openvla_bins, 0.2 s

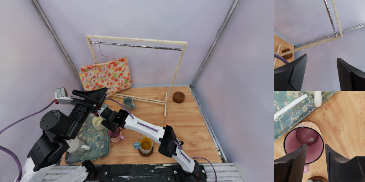R -166 239 741, -46 32 83, 45 -72 53, 35. L -145 6 458, 28 -80 53, 30 -45 -84, 56. Camera 873, -3 -66 -75

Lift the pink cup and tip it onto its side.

131 128 131 127 131 129 101 128 128 128 128 128 128 160
